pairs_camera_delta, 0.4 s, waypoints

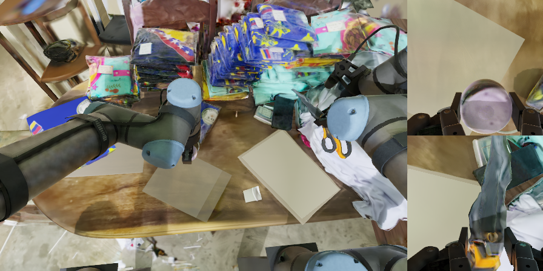R 361 -54 662, -15 29 94, 66 -68 32, 41. L -52 58 740, -4 49 87, 1 -87 49, 53. Camera 766, 4 -48 -87

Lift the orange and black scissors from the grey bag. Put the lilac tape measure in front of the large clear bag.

R: position x=-132 y=+14 z=-11 rotation rx=+0.1 ry=-10.4 rz=-12.1 grip=-21 | L: position x=-121 y=+47 z=-23 rotation rx=+0.1 ry=+2.2 rz=+4.1 grip=-23
